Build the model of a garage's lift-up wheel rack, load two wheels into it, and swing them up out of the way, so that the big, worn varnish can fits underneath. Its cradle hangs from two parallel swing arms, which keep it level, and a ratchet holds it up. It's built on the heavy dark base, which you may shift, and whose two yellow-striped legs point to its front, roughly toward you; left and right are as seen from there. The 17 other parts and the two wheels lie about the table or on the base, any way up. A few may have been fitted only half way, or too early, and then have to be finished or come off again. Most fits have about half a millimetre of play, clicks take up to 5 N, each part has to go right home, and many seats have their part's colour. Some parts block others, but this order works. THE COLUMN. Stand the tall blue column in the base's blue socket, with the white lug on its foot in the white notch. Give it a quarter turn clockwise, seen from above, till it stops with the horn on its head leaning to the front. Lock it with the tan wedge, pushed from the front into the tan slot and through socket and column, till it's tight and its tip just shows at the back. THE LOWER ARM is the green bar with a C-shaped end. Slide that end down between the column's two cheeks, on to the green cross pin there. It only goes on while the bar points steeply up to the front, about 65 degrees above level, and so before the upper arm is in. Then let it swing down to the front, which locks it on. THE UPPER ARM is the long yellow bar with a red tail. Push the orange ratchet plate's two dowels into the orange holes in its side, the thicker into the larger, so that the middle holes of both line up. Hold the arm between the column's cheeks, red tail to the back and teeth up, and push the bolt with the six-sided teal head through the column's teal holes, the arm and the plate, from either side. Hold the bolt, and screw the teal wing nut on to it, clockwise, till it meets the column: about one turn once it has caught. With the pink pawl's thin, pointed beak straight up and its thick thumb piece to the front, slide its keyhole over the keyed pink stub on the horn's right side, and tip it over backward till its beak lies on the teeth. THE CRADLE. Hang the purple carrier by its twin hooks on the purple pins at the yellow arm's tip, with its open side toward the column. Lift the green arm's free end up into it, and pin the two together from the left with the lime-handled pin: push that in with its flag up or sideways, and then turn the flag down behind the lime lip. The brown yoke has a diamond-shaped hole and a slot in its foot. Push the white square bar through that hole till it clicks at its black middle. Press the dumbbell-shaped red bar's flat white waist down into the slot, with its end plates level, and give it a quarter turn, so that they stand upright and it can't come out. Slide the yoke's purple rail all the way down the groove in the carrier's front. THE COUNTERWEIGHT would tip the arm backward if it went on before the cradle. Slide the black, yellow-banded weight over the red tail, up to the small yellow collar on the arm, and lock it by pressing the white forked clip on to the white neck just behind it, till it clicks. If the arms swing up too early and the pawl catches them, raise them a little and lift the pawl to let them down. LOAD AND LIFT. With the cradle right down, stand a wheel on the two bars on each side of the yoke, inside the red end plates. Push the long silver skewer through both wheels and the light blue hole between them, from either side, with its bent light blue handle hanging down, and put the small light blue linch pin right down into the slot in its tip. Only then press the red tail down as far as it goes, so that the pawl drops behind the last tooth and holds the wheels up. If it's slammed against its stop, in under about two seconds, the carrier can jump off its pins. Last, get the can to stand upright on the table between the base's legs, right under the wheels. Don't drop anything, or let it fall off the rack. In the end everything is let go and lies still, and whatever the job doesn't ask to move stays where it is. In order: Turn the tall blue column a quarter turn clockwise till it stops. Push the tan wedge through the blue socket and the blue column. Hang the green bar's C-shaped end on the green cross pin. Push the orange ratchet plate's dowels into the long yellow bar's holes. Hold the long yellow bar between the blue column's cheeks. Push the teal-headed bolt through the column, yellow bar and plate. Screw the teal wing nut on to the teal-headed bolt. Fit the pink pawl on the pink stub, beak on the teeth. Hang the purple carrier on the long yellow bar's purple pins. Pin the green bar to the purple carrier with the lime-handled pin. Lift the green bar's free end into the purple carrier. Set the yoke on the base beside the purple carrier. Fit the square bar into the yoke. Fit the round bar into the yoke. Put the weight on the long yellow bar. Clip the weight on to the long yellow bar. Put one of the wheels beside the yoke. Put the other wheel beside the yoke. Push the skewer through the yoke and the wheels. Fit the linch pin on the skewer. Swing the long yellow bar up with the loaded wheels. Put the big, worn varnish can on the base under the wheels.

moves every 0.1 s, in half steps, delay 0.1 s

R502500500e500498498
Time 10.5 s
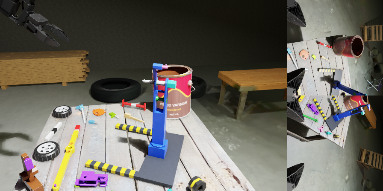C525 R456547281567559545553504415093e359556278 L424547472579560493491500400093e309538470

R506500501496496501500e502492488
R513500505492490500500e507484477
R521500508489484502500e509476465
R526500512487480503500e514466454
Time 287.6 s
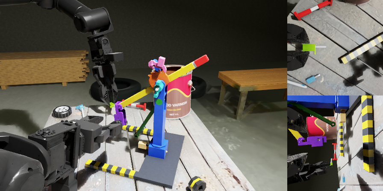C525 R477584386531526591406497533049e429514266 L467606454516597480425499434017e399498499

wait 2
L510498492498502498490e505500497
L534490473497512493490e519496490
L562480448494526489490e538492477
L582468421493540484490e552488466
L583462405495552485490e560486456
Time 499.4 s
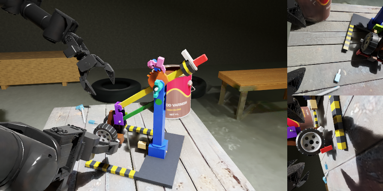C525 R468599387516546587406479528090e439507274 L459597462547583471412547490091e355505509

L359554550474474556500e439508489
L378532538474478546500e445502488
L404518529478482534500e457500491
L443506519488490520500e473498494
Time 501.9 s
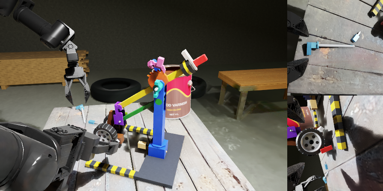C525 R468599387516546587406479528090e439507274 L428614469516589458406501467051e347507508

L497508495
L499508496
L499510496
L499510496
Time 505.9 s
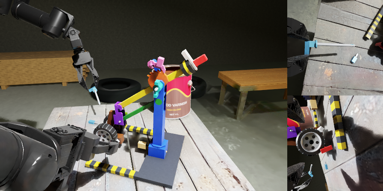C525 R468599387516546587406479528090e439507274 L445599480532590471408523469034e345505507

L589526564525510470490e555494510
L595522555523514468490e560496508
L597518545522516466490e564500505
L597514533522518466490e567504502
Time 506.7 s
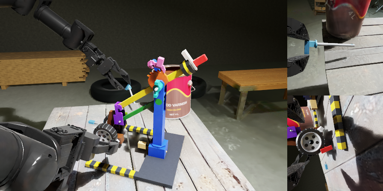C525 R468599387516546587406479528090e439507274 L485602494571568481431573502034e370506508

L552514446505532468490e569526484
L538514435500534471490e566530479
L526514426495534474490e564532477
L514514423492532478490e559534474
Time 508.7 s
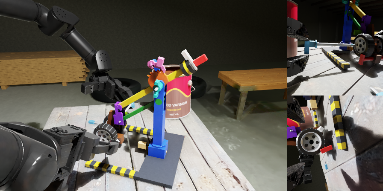C525 R468599387516546587406479528090e439506274 L491603449564518425483598508034e402526491

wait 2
R505490503500502500500e502492500
R517466508499508504500e504472501
R525434516499512506500e506446501
R524410521496516507500e504424501
R513402517494516509500e498412502
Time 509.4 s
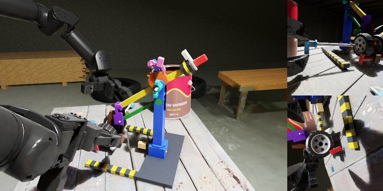C525 R472591389521548585410476536090e439499274 L491604449564518425482598508034e402526491

R494406511492514511500e490408500
R483422503490512510500e484416499
R476440499490508508500e484432499
R480464496493504505500e488456499
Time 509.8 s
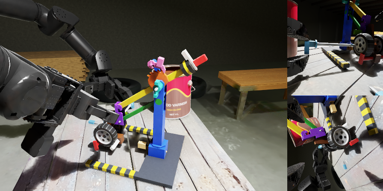C525 R471575390526555579416472547090e438484274 L491604449564518425482598508034e402526491

R490484498e494480501
hold
hold
hold
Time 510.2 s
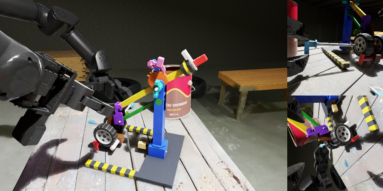C525 R469572390526557578417472548090e436479274 L491604449564518425482598508034e402526491

hold
R506500501500502500500e502502502
R523500505498508500500e509504508
R547502508496518497500e517506518
R571502513496526497500e523510527
R583502515496532499500e529514535
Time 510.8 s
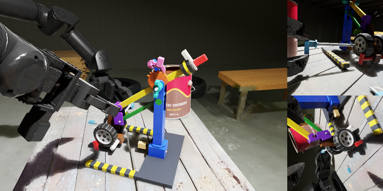C525 R476572390533559574422473557090e438480276 L491604449564518425482598508034e402526491

R592502517496538501500e534518542
R592502521495542503500e537522549
R585506522494546507500e537530555
R571508521493548513500e537536559
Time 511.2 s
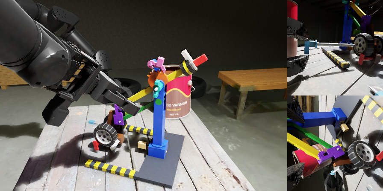C525 R495573392552563558442476578090e445483285 L491604449564518425482598508034e402526491

R553514521494550519500e534540560
R530520523493552525500e531546564
R504528521493550531500e527550565
R477532522492546537500e522552562
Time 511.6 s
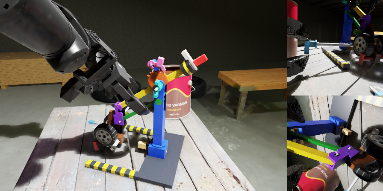C525 R504576395559575532479476595090e451491297 L491604449564518425482598508034e402526491

R453534521491542543500e516552561
R430530524492538547500e512552558
R417524523492532547500e507550553
R412518522492526545500e505546546
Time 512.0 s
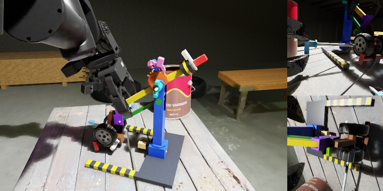C525 R493583397538592510514484598090e455500309 L491604449564518425482598508034e402526491

R414512521493522543500e502540541
R423506518494516538500e499534535
R442502514496510528500e499526524
R465500509499506516500e499518514
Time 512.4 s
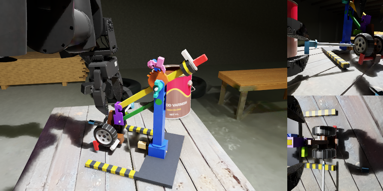C525 R476585400512599501530496595090e455507316 L491604449564518425482598508034e402526491

R489500504499504506500e499508506
hold
hold
hold
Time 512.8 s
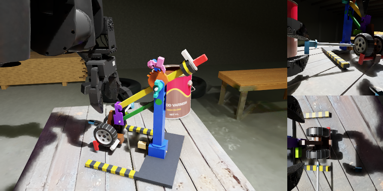C525 R473585401507600499532498595090e455509318 L491604449564518425482598508034e402526491

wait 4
R500502500500500500460
R500504500500500500460
R500506500500500500460
R500506500500500500460
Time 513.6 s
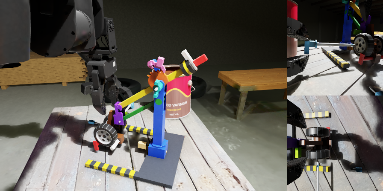C525 R473585401507600499533498595061e455509318 L491604449564518425482598508034e402526491

R500506500500500500471
R502506500500500500481
R502508500500500500491e502488502
R500508500e502488502
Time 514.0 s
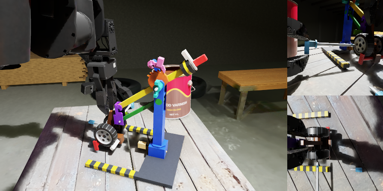C525 R473586401506600500533498594026e455509318 L491604449564518425482598508034e402526491

R502502498
R504502501
R502504500
hold
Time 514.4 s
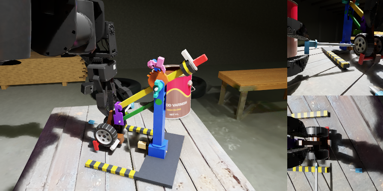C525 R473587401506600499533498594024e455508318 L491604449564518425482598508034e402526491

R502502500
R502504500
R502506500
R500506500
R500506500
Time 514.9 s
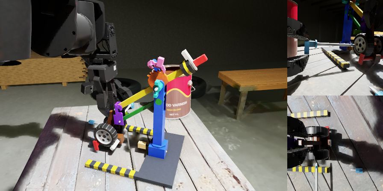C525 R473588401506600499533498594024e455508318 L491604449564518425482598508034e402526491

R502506500
R502506500
R502506500
R500508500
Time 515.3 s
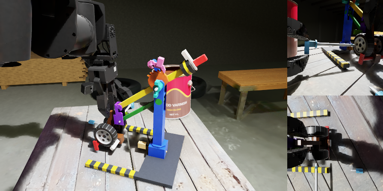C525 R473589401507600499533498594024e455509318 L491604449564518425482598508034e402526491

R500508500
R500506500
hold
R502504500
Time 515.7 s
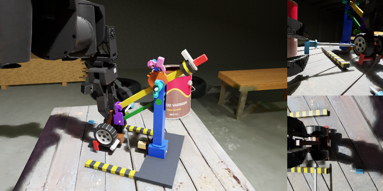C525 R473590401507600499533498594024e455509319 L491604449564518425482598508034e402526491

R502506500
R500506500
R500506500
R500506500
R500506500
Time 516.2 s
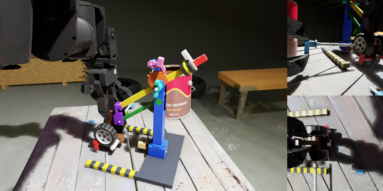C525 R473591401507600499533498594024e455510319 L491604449564518425482598508034e402526491

R500504500
R502504500
R502506500
R500508500
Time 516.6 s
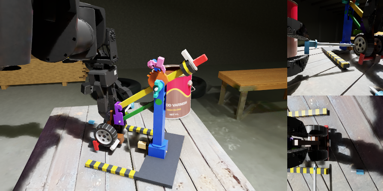C525 R473592401507600499533498594024e455510319 L491604449564518425482598508034e402526491

R500506500
R500506500
R502506500
R500504500
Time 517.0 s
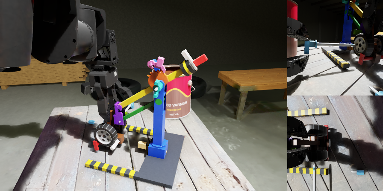C525 R473593401507600499533498594024e455511319 L491604449564518425482598508034e402526491

R500504500
R500506500
R500506500
R502506500
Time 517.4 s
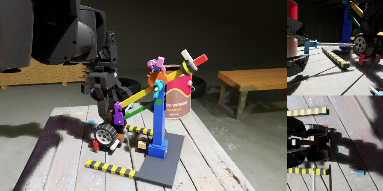C525 R473594401507600499533498594024e454511319 L491604449564518425482598508034e402526491

R502506500
R500506500
R500504500
hold
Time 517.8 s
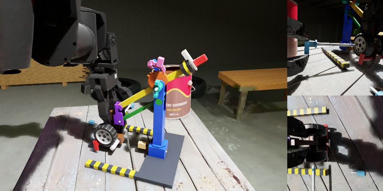C525 R474595401507600499533498594024e454511319 L491604449564518425482598508034e402526491

hold
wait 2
R500502500500500500476
R500500500500500500476
R500500500500500500484
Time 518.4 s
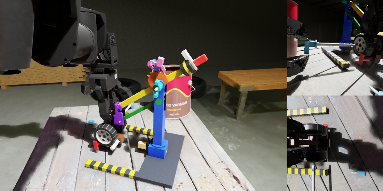C525 R474595401507600499533498594015e454511319 L491604449564518425482598508034e402526491

R500500500500500500489
R500500500500500500489
R500500500500500500489
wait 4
L497502493498500502490e500502498
L494506482495502503490e503508495
L492510478495502503490e504510493
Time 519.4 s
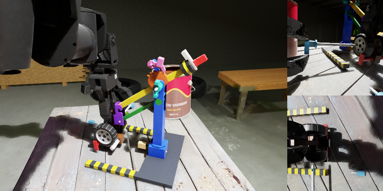C525 R474595401507600499533498594012e454512319 L491604449564518425482598507034e402526491

L497506487e503506495
L501498496
hold
hold
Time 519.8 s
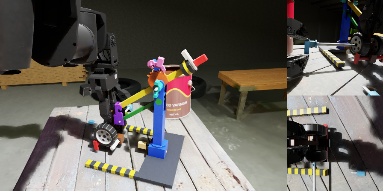C525 R474595401507600499533498594012e454512319 L489605446563517424480598506034e403527490

L504498503
L504498503
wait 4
L500500500
L498500498
L499500496
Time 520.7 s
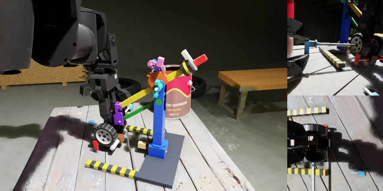C525 R474595401507600499533498594012e454512319 L490605446563517424481598506034e403527490

L497500493
L497500493
L497498493
L498498491
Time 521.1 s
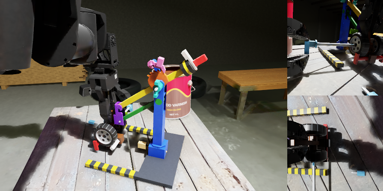C525 R474595401507600499533498594012e454512319 L489605445563517424481598506034e402527491

L498498489
L498498489
L498498489
L498498489
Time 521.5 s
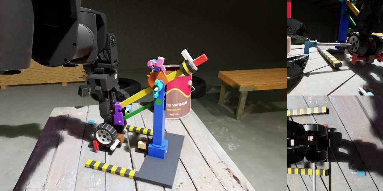C525 R474595401507600499533498594012e454512319 L489605444563517425481598506034e402526491

L498498489
L498498489
L498496491
L498496491
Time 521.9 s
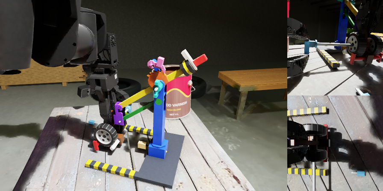C525 R474595401507600499533498594012e454512319 L488605442563517425481598506034e401526492

L498498489
L499498487
L499498487
L498498489
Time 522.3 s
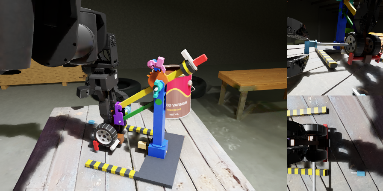C525 R474595401507600499533498594012e454512319 L488605441563517425481598506034e401525493

L498498489
L498498489
L498498489
L496498489
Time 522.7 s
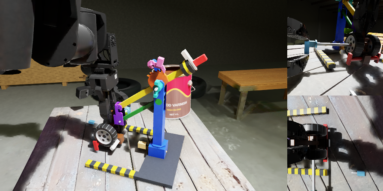C525 R474595401507600499533498594012e454512319 L488605440564517425481598506034e400525493

L497498487
L497498485
L495498483
L500500500500500500490
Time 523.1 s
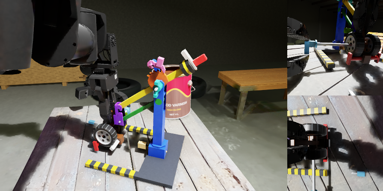C525 R474595401507600499533499594012e454512319 L487605439564517425481598506034e400525494

hold
hold
L499500494
L500498492
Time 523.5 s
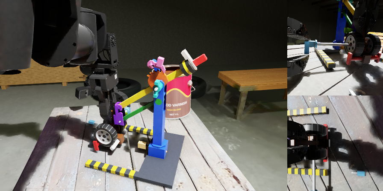C525 R474595401507600499533498594012e454512319 L487605440564518426481598507034e399525494

L500496492498504500490
L499498494
L499498494
hold
hold
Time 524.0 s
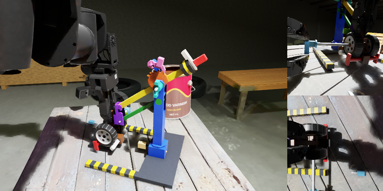C525 R474595401507600499533498594012e454512319 L487605438563517424481598506034e400525493

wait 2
L498500500
L497500495
L496502491
L495502493
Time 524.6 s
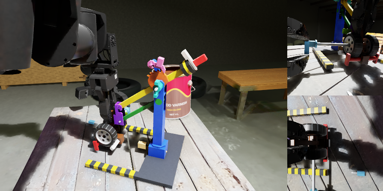C525 R474595401507600499533498594012e454512319 L487605438563517424481598506034e400525493

L495502493
L496502491
L496502491
L494500491
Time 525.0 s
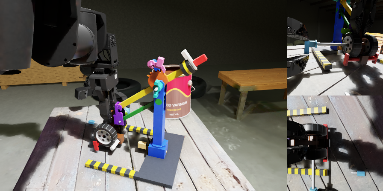C525 R474595401507600499533498594012e454512319 L487605437563517424481598506034e400525493

L495500493
L495500493
L498500491
L496500491
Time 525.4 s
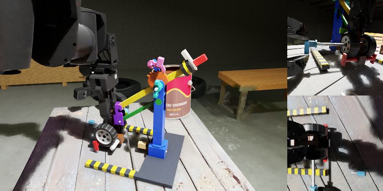C525 R474595401507600499533498594012e454512319 L486605435563517424481598506034e399525494

L497500493
L497500493
L498502491
L497500493
